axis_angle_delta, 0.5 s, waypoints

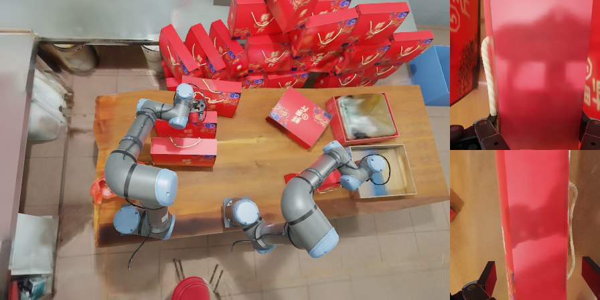R 165 -805 292, 0 0 -100, -99 -13 0, 88. L 533 1 235, 0 0 -100, -100 7 0, 71. Camera 13 -13 1515, 24 -15 -96, -6 -99 13

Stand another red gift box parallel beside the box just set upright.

right position: 0.0 0.0 0.0
left position: 0.0 0.0 -0.6; rotation: 0.30 0.87 -0.38 0.1; gripper: 3.1
